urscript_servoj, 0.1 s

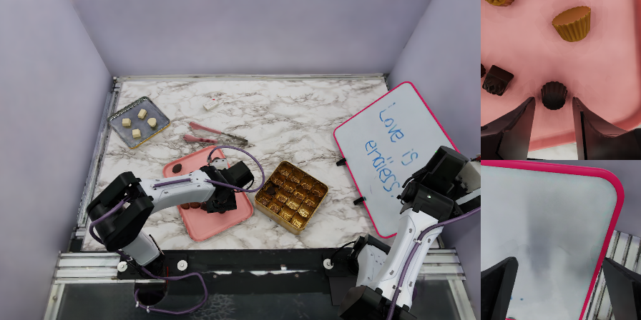R joints -35 40 47 -42 31 21, 138 -490 219, 28 -82 -50, -95 -32 0, 88. L joints -54 89 50 -41 -18 -60, 180 103 28, 34 5 -94, 15 -99 0, 39. Camera -176 45 953, 50 0 -87, -1 -100 0
servoj([-0.6051, 0.7001, 0.8122, -0.7268, 0.5467, 0.3604]) # right
rq_move(0) # right
servoj([-0.9445, 1.5604, 0.8709, -0.7072, -0.3077, -1.0517]) # left
rq_move(144) # left

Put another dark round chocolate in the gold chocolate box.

servoj([-0.9470, 1.5769, 0.8734, -0.7046, -0.3118, -1.0540]) # left
rq_move(142) # left
